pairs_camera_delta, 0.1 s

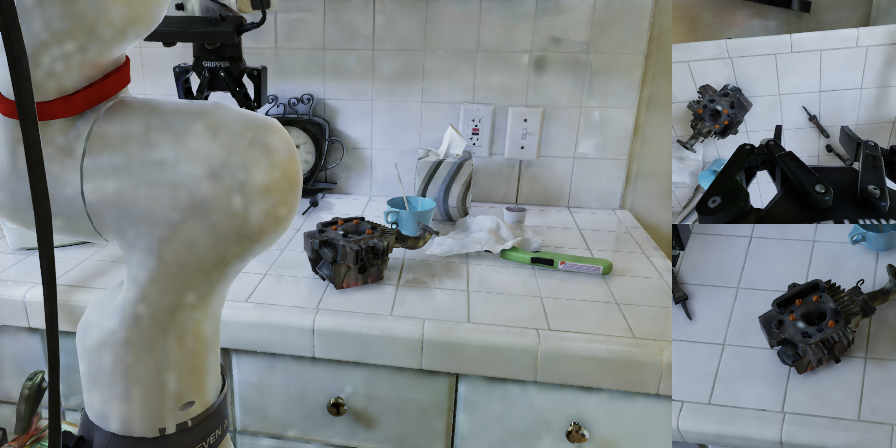R -168 -143 941, 3 90 43, -96 -9 26, 68. Camera 429, 0 -94 -34

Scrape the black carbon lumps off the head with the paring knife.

position x=-7 y=+10 z=+40 rotation rx=-0.7 ry=-6.0 rz=-2.5 grip=-7
